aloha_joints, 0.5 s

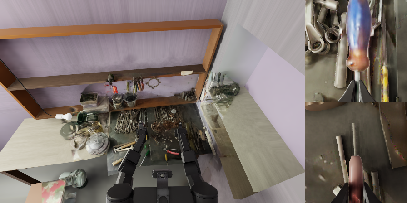R joints -39 6 10 -56 -11 -13 74, 600 -222 34, 33 -3 -94, -12 -99 -1, 17. L joints 42 -3 -31 55 21 31 -53, 640 142 59, 61 9 -79, 15 -99 0, 5. Camera -122 54 1273, 69 -2 -72, -2 -100 1
[0.726, -0.047, -0.542, 0.966, 0.372, 0.546, -0.934, 0.05, -0.681, 0.104, 0.180, -0.974, -0.190, -0.223, 1.298, 0.17]

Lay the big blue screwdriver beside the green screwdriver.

[0.595, -0.092, -0.618, 1.313, 0.248, 0.680, -1.118, 0.00, -0.650, 0.241, 0.220, -1.163, -0.362, 0.157, 1.382, 0.00]
